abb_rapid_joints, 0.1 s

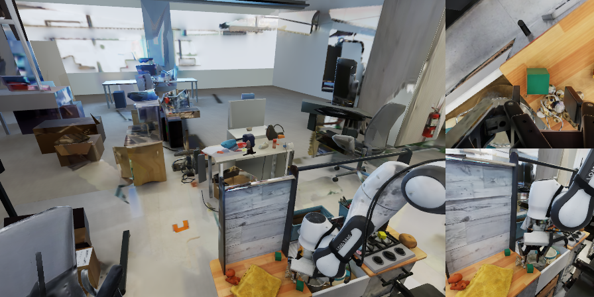R joints 7 49 7 -117 -25 164 70, 526 168 72, 0 0 -100, 57 82 0, 52. Camera 4 646 972, 89 -21 -41, -23 -97 0
MoveAbsJ [6.9,49.4,7.4,-116.8,-24.7,164.5,70.2], vmax, fine, tool0;
g_MoveTo 52.0;

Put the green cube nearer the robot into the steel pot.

MoveAbsJ [7.2,50.8,7.0,-115.9,-24.9,165.1,70.3], vmax, fine, tool0;
g_MoveTo 51.5;
